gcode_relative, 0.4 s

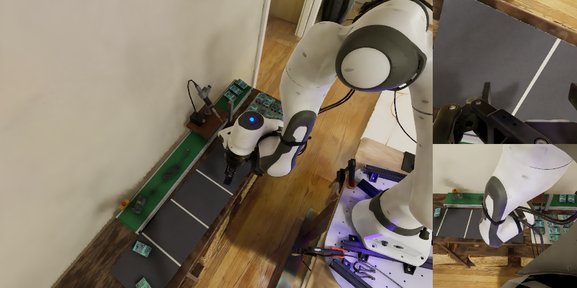R 490 56 80, 12 10 -99, -31 95 6, 88. Camera 311 430 993, 27 -43 -86, -85 -53 0

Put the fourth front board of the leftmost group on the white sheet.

G91 G1 X2.7 Y45.5 Z0.8 A0.5 B0.1 C5.7 S88.0
